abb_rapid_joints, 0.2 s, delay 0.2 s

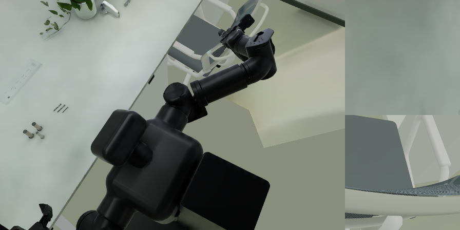R joints 109 -41 -65 -100 -159 -6 -10, 46 -840 106, 34 -57 -75, -87 11 -48, 35. L joints 30 17 37 -149 15 64 -36, 369 346 111, 77 -21 -61, -25 -97 2, 108. Camera -170 139 1272, 19 -35 -92, -88 -48 0
T_ROB_R: MoveAbsJ [109.5,-41.5,-65.1,-100.0,-159.1,-6.3,-9.6], vmax, fine, tool0;
T_ROB_R: g_MoveTo 35.1;
T_ROB_L: MoveAbsJ [29.8,16.8,37.4,-148.6,14.9,64.2,-36.4], vmax, fine, tool0;
T_ROB_L: g_MoveTo 107.8;

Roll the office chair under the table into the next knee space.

T_ROB_R: MoveAbsJ [109.1,-44.9,-66.9,-97.3,-159.8,-5.4,-10.5], vmax, fine, tool0;
T_ROB_R: g_MoveTo 0.0;
